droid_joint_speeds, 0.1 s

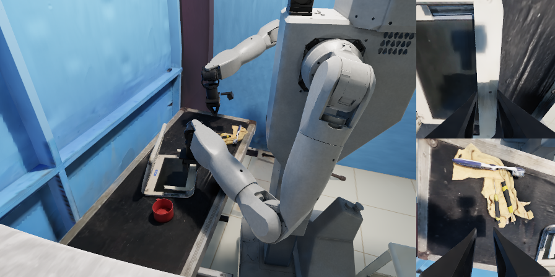R joints -43 -79 69 119 30 51 71, 372 -355 134, -14 -1 -99, -5 100 0, 28. L joints 13 20 -43 -107 -73 50 99, 426 0 51, 7 -10 -99, -100 -6 -6, 32. Camera 234 882 824, 11 -82 -56, -99 -14 0

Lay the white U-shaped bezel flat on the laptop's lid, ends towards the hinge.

[0.00, 0.00, 0.00, 0.00, 0.00, 0.00, 0.00, 0.68, -0.03, -0.02, -0.01, 0.05, -0.03, 0.02, -0.01, 1.00]
